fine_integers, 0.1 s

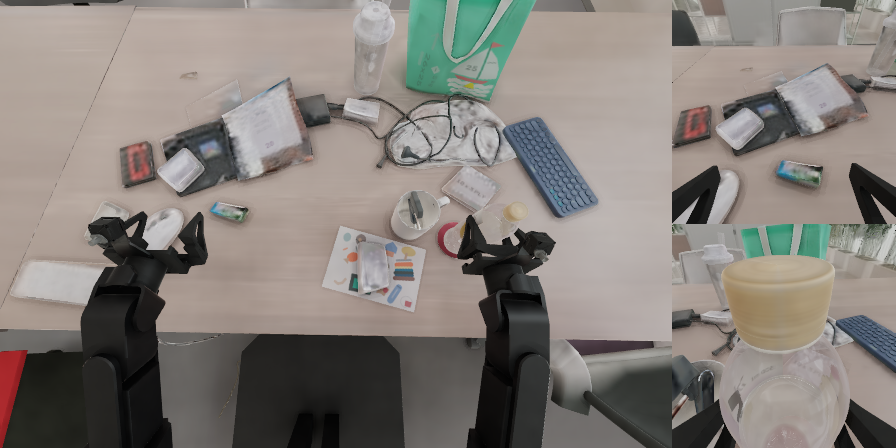R 451 -335 156, 97 -3 -24, -4 -100 -3, 61. L 444 234 180, 94 0 -35, 0 -100 1, 99. Camera 304 -64 625, 29 1 -96, 1 -100 -1
45098,-33525,15629,-24759,761,-19308,6107,44358,23382,18040,25756,74,17844,9911

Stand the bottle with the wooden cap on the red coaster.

45313,-34217,14317,-25076,696,-19219,5016,44358,23394,18040,25758,84,17845,9902
